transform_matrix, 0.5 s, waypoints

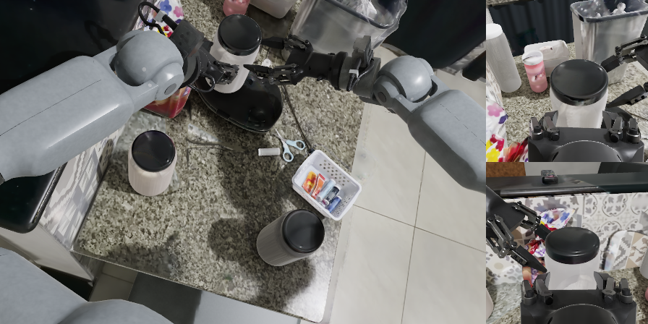R 623 199 233, 13 88 -47, 99 -14 0, 71. L 592 256 231, 71 -33 -63, -42 -91 1, 71. Camera 64 252 985, 39 -12 -91, 27 -93 24
right matrix: 0.067 0.990 0.127 0.623 0.461 -0.144 0.876 0.199 0.885 0.000 -0.466 0.233; gripper: 0.071
left matrix: 0.570 -0.421 0.706 0.592 -0.260 -0.907 -0.331 0.256 0.780 0.005 -0.626 0.231; gripper: 0.071

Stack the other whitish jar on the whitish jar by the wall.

right matrix: 0.056 0.994 0.093 0.593 0.445 -0.109 0.889 0.211 0.894 -0.008 -0.449 0.249; gripper: 0.069
left matrix: 0.548 -0.437 0.713 0.575 -0.250 -0.899 -0.360 0.239 0.798 0.019 -0.602 0.248; gripper: 0.069
